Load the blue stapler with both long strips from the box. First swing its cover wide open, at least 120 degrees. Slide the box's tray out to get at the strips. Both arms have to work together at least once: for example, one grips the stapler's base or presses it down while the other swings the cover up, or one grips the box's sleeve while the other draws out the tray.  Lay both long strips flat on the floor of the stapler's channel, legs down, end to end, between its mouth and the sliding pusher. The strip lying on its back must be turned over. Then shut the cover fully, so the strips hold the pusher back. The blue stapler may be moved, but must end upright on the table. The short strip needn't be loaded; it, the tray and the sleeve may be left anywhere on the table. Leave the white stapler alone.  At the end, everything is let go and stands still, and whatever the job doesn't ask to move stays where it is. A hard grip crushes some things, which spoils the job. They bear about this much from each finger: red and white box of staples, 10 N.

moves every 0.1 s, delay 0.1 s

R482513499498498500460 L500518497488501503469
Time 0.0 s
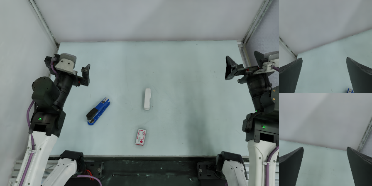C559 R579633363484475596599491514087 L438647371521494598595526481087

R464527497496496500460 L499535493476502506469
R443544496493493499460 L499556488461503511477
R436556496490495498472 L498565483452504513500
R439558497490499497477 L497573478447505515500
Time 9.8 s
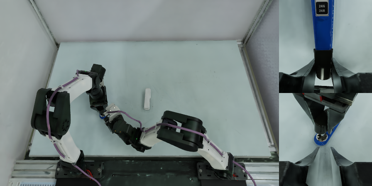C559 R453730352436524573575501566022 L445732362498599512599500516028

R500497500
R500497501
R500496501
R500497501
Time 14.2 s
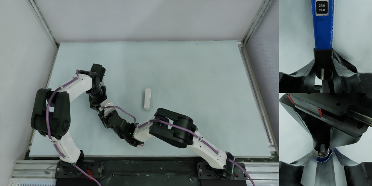C559 R446735359435522572575501567029 L445731362498599512599500516028

L500501504
L501501504
L501501504
L501501503
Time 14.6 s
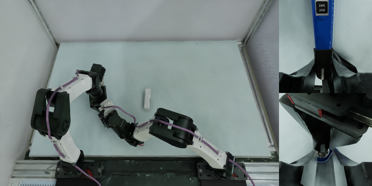C559 R446735359435523573575501566029 L445731362498599512599500516028

L500501502
hold
hold
hold
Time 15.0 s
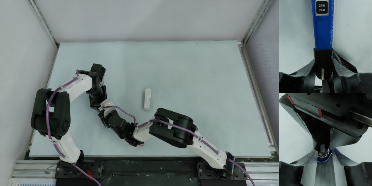C559 R446735360436523573575500566029 L445731363499599512599500515028

R500499498
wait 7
R498501496499499500495 L499501500500500500507
R496503494499499501495 L499500500
R497505494499499501494
R497507496
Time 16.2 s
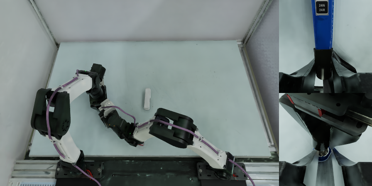C559 R446735360437523574576500565025 L445731363499599513599499515028

R497508497
R497509497
R497511497
R497512497
R497512497 L500495500
R497512497 L501489501
R497512497 L500483503
R497512497 L500477506501500500500
